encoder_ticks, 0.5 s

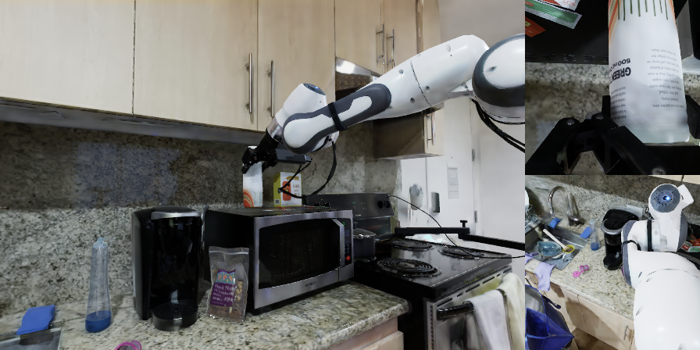R joints -30 13 14 -91 -16 157 17, 778 -242 433, 74 -30 -60, 37 93 0, 64. Camera 316 536 375, 48 -88 5, -88 -48 0
1707,2201,2207,1016,1862,3831,2243,64

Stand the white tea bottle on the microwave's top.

1710,2200,2200,983,1847,3862,2259,24
